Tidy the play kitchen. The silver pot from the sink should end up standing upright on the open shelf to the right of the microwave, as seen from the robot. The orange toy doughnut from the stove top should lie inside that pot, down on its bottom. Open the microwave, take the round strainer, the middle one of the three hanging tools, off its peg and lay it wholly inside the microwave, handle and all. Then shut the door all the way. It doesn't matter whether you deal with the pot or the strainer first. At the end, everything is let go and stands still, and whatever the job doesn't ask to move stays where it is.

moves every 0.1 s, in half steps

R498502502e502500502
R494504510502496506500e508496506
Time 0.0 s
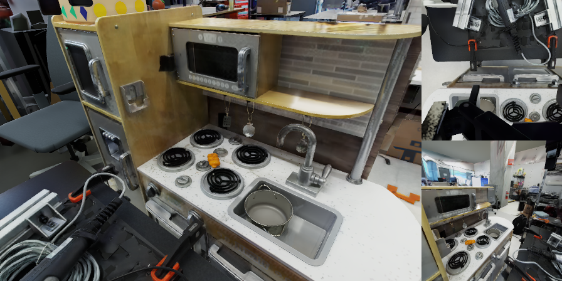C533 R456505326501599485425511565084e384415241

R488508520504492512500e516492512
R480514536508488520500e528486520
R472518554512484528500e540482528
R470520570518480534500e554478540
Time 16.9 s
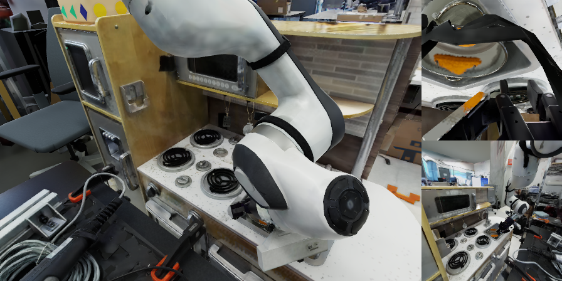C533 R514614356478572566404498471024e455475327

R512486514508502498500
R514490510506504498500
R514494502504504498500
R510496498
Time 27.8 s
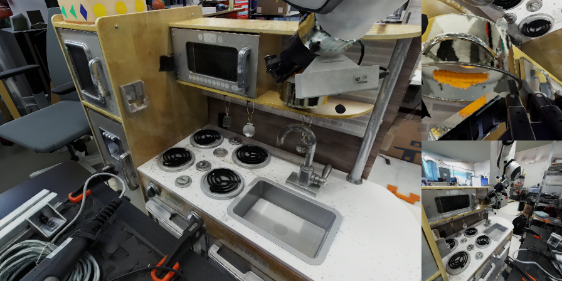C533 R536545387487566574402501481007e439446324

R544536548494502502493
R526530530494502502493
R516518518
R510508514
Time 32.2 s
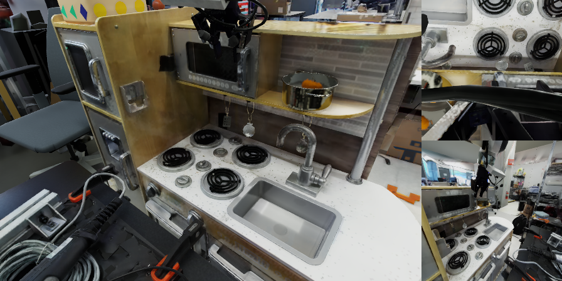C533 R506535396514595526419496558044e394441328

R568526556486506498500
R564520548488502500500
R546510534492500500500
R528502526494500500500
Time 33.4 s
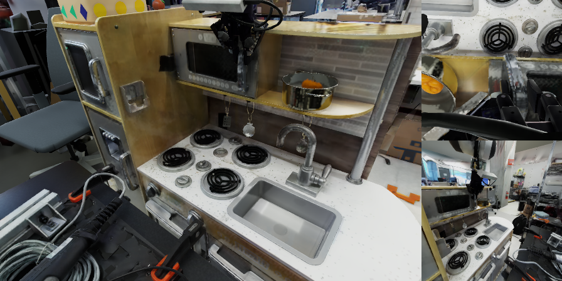C533 R515539404515597521420499560021e402451335

R500496498500500500477
R498498500500500500480
R498498500500500500480
R498498500500500500480
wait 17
R482498486500508500490
R464500470500516500490
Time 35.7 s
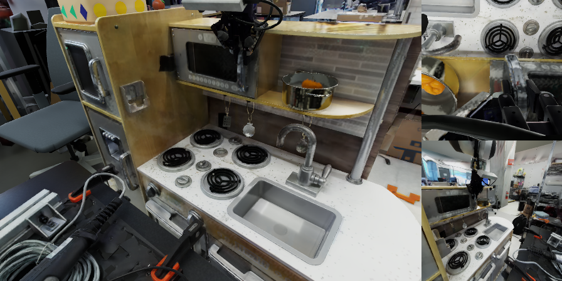C533 R515539403515597520421500561020e400451335

R438500452500530500490
R416500438500538500490
R398500432500544500490
R384500432502548500490
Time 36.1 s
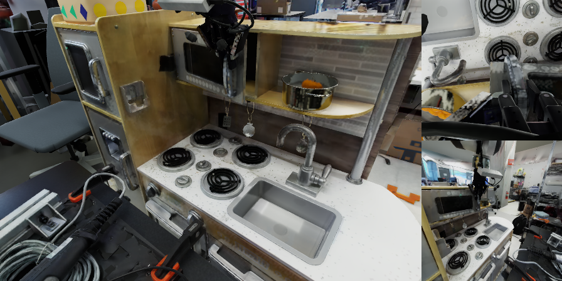C533 R504539394517597515434500575020e388450332

R376500440502548500490
R370498446502548498490
R368498458502546498490
R366498466502546498490
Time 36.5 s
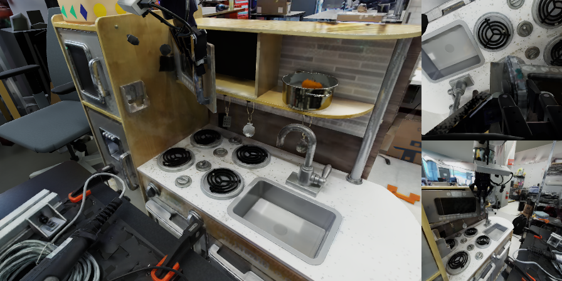C533 R486539386520598509457500590020e370450325

R364498478502544498490
R364498486502544500490
R364498498502544500490
R366498506500544500490
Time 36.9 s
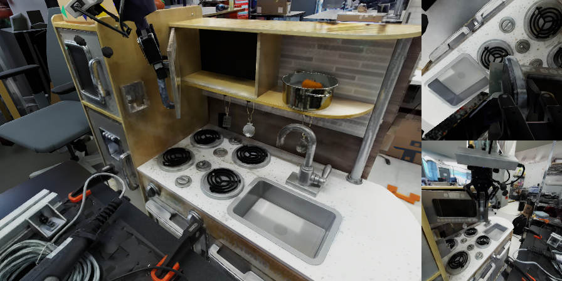C533 R468539383521598505478500598020e356453316

R376498514500542500490
R384498520500540500490
R404498522500534500490
R420498524500528500490
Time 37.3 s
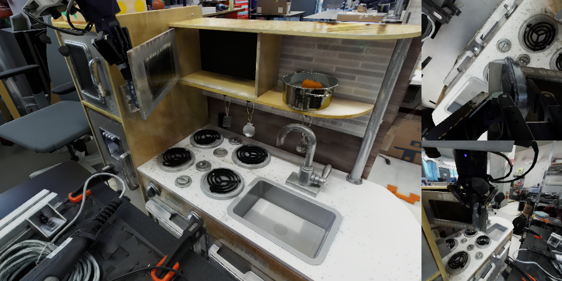C533 R448539386521598500504499600021e345458308

R452498516498518500490
R476498508498508500490
R494498502498502500514
R500498500498498502511
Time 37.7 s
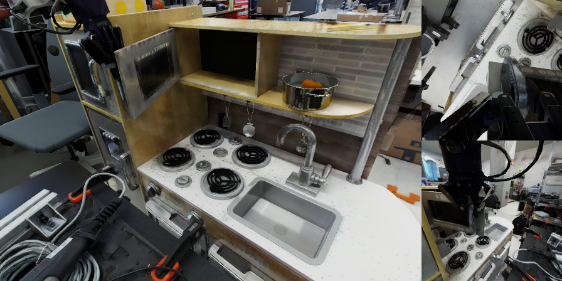C533 R443539387521598499510499599024e342461306

R502498500498498502511
hold
R504504500
R504506500
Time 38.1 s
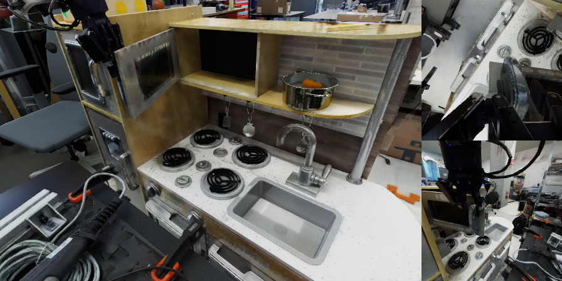C533 R443538387521598499510499599032e342460306

R506506502
R506506502
R506506502
R504506502
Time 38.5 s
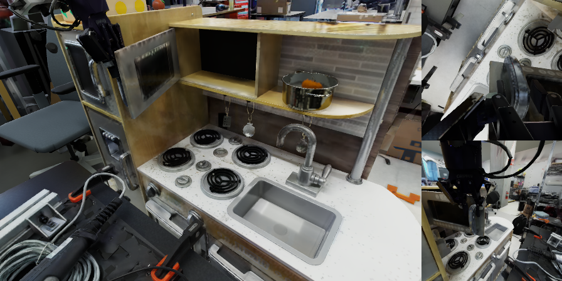C533 R443538387521598498510500600032e342460306

R502506502
R500504502
hold
hold
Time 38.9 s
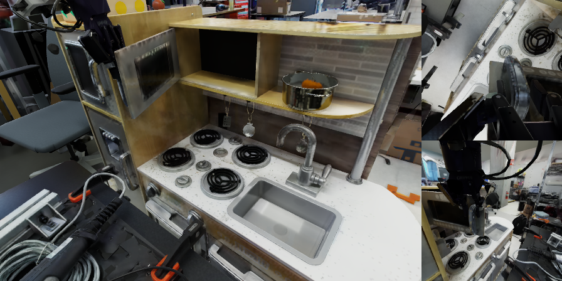C533 R443539387520598498509500600032e343460306

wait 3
R500458502500498500500
R500416502
R518384504500484502500
R532372508500472506500
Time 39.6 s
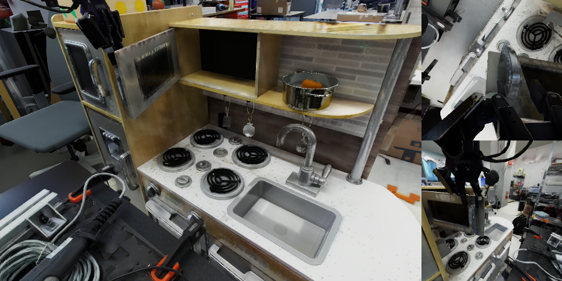C533 R445529388522598498505500600032e344459307

R562406512500452514500
R586444516498436520500
R602482518498426522500
R606500520498422522500
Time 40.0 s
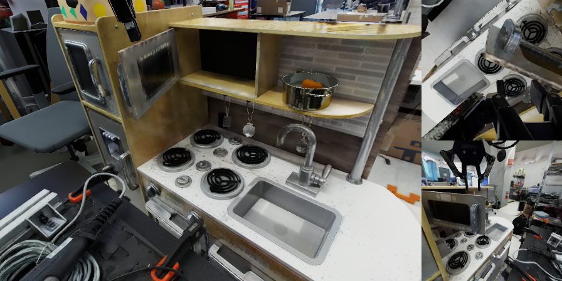C533 R458520389517599502476503597032e353452312

R596524520504422516500
R582542520508420510500
R568560514514422504500
R558572512518422500500
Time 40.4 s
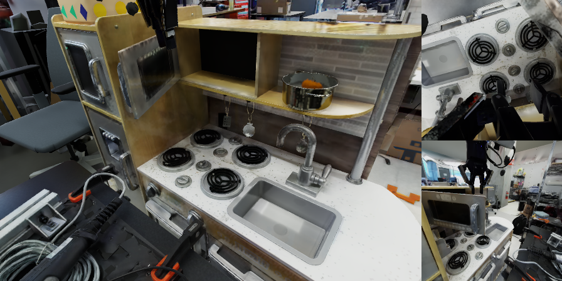C533 R473526389511599507440501580032e366445319

R556580504520424498500
R558584496520424496500
R560586490520426496500
R562584490522426496500
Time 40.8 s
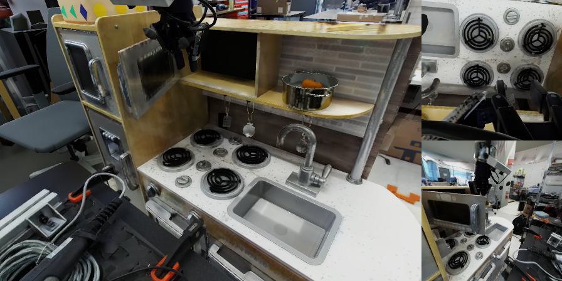C533 R483539388508598517414498551032e376442323

R564582490522426496500
R564580490522428494500
R566582498528430494500
R568584512532432492500e628494520
